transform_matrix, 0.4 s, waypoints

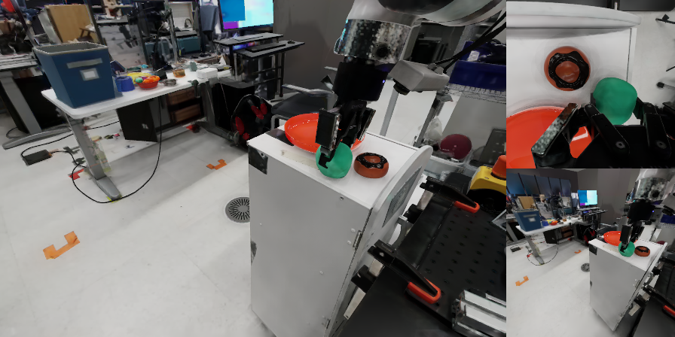R 483 109 29, 0 20 -98, -1 98 20, 54. Camera 291 470 277, 62 -53 -57, -66 -75 -1
matrix: -1.000 -0.012 -0.003 0.483 -0.013 0.979 0.204 0.109 0.000 0.204 -0.979 0.029; gripper: 0.054

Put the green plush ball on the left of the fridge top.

matrix: -1.000 -0.010 0.000 0.488 -0.010 0.978 0.209 0.116 -0.003 0.209 -0.978 0.030; gripper: 0.013
